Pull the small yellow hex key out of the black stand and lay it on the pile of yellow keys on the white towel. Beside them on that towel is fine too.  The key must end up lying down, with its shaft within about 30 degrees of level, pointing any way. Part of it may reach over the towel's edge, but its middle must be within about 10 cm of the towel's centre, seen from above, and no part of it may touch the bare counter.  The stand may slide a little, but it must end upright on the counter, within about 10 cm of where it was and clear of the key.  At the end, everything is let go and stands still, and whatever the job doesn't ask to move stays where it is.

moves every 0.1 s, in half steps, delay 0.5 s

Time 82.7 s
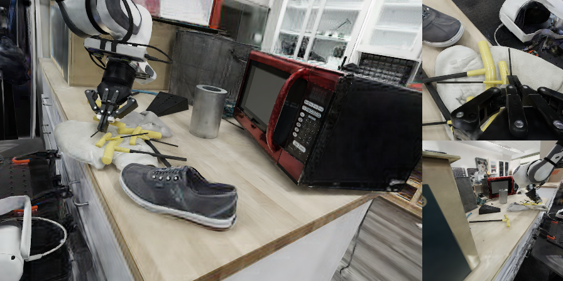C522 R445561389498576434400500503004e383430370

R500450528500500500540
R499426549498500500540
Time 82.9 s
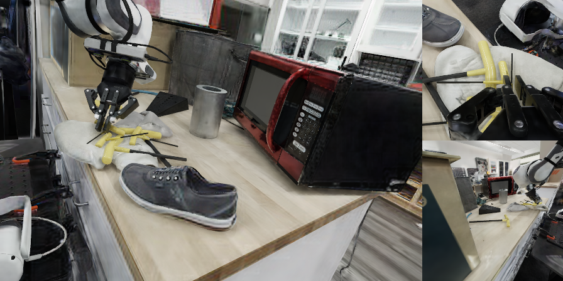C522 R445561389498576434400500503016e383430370

R496412569498500502540
R493410586499500504536
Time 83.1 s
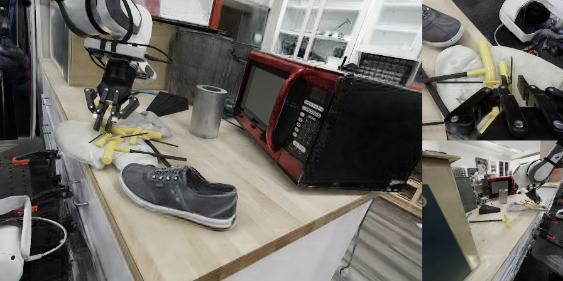C522 R445561389498576434400500503023e383430370

R491428574499500506527
R490446558497500509518
